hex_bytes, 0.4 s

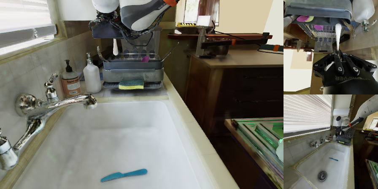R -125 59 778, -5 48 87, -100 1 -7, 8. Camera 539, 0 44 90, 100 0 0

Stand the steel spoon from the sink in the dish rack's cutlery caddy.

A167A999B7FD7067F9FFF
